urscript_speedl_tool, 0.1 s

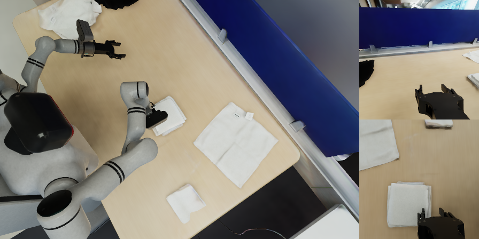R -141 1002 314, 0 100 0, -85 0 -53, 50. L -286 928 641, 73 59 34, 41 2 -91, 64. Camera 1069, 0 96 30, 100 0 0

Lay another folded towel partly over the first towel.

speedl(in_tool([-0.003, -0.001, 0.018, 0.00, 0.00, 0.00]), a=5) # right
rq_move(55) # right
speedl(in_tool([0.000, 0.000, 0.000, 0.00, 0.00, 0.00]), a=5) # left
rq_move(0) # left
